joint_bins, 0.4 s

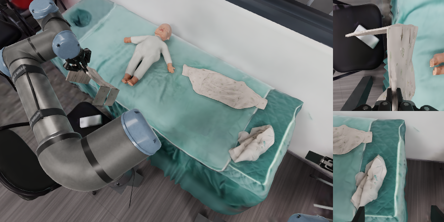R joints -71 -54 -113 -77 82 15, 375 -349 402, 45 1 -89, 3 -100 0, 87. L joints -25 -79 -103 -89 90 -14, 292 615 305, 0 0 -100, 98 -20 0, 9. Camera 45 32 1004, 34 21 -92, 52 -86 0

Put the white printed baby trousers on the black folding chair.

128 128 128 128 128 128 255 183 130 118 136 128 174 2
